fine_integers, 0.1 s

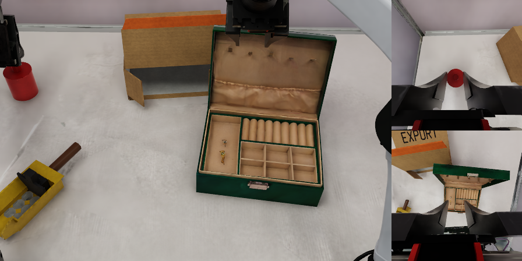R 365 -98 265, 61 -3 -79, -1 -100 3, 43. L 510 396 120, 92 -2 -40, -3 -100 0, 39. Camera -246 -5 699, 67 0 -74, 1 -100 1
36454,-9823,26482,29471,-12,10069,4265,50974,39569,12039,26151,-375,17170,3940

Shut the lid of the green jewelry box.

37335,-11637,28463,29689,211,9173,4955,50973,39570,12039,26136,-383,17189,4034
